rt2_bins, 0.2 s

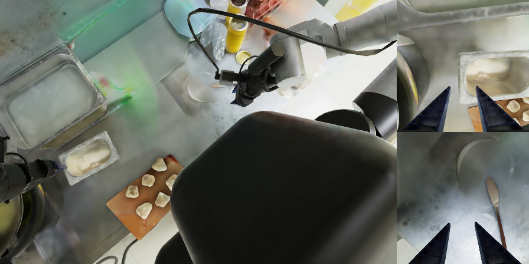R 264 -278 69, 26 26 -93, 63 -78 -4, 43. L 442 323 131, 15 -17 -97, -19 -97 14, 45. Camera 138 6 784, 16 -14 -98, -67 -75 0

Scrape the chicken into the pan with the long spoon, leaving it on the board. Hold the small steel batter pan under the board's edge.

0 127 89 123 130 120 152 167 129 125 114 128 128 128 147
